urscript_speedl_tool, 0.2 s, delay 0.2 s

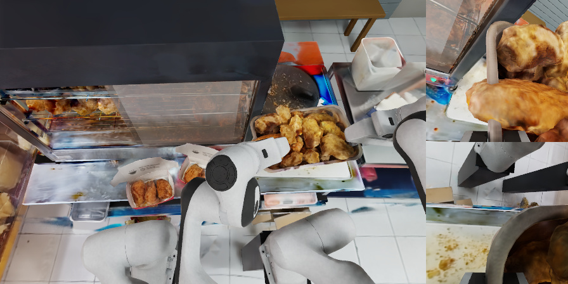R 434 676 349, -40 91 7, -91 -39 -12, 10. L 138 685 324, 43 74 52, 84 -54 8, 10. Camera 1100, 1 89 46, 100 -1 0

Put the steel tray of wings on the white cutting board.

speedl(in_tool([-0.011, -0.114, 0.063, 0.00, 0.00, 0.00]), a=5) # right
rq_move(255) # right
speedl(in_tool([-0.041, 0.006, 0.125, 0.01, 0.01, -0.01]), a=5) # left
rq_move(255) # left
